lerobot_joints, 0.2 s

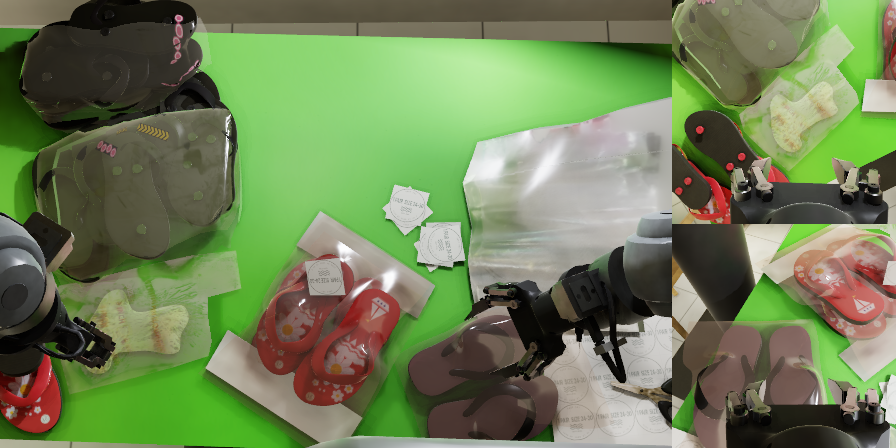R joints 44 35 -133 113 29 6 -24, 226 -171 61, -20 45 -87, 91 42 1, 72. L joints 102 43 -27 -134 -121 29 -24, 210 296 165, -3 2 -100, -47 -88 0, 71. Camera 120 7 1086, 24 1 -97, 3 -100 0
{"right_j1.pos": 44.3, "right_j2.pos": 35.5, "right_j3.pos": -132.6, "right_j4.pos": 113.3, "right_j5.pos": 28.6, "right_j6.pos": 5.5, "right_j7.pos": -24.3, "right_grip.pos": 81, "left_j1.pos": 101.6, "left_j2.pos": 42.6, "left_j3.pos": -27.3, "left_j4.pos": -134.3, "left_j5.pos": -121.2, "left_j6.pos": 28.6, "left_j7.pos": -23.6, "left_grip.pos": 79}

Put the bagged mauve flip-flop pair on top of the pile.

{"right_j1.pos": 40.2, "right_j2.pos": 39.3, "right_j3.pos": -131.1, "right_j4.pos": 113.3, "right_j5.pos": 29.9, "right_j6.pos": 4.7, "right_j7.pos": -21.3, "right_grip.pos": 81, "left_j1.pos": 101.6, "left_j2.pos": 42.6, "left_j3.pos": -27.3, "left_j4.pos": -134.3, "left_j5.pos": -121.2, "left_j6.pos": 28.6, "left_j7.pos": -23.6, "left_grip.pos": 80}
